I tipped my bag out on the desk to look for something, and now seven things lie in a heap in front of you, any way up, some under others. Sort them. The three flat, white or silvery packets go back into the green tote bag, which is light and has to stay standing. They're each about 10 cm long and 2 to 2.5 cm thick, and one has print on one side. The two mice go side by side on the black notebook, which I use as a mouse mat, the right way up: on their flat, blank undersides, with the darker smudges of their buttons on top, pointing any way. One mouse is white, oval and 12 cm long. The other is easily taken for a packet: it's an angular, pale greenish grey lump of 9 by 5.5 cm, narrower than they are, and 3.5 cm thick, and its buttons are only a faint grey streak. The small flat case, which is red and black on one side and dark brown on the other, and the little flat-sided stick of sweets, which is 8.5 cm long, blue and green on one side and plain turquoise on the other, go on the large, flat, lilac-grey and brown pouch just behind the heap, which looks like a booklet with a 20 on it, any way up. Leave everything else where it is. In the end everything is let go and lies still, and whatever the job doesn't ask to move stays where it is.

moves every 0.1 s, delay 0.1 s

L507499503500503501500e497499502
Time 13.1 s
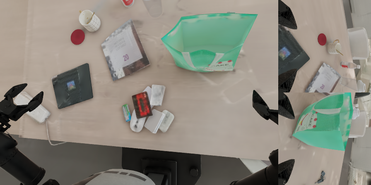C574 R557661270471557577593500536093e519657171 L336664277533557575592500460093e360654167

L524499510499512503500e488496506
L547500515496524506500e476491511
L564505512493533509500e467487516
L571513502491538512500e464482518
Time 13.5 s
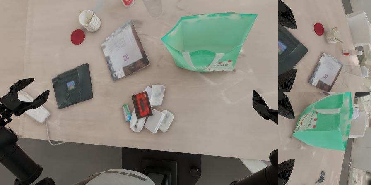C574 R557661270471557577593500536093e519657171 L353664281548563561576504435093e352651171

L568523487488539513500e463479518
L555531474485537514500e465477517
L539533466485532513500e469477516
L523528467487525511500e477481512
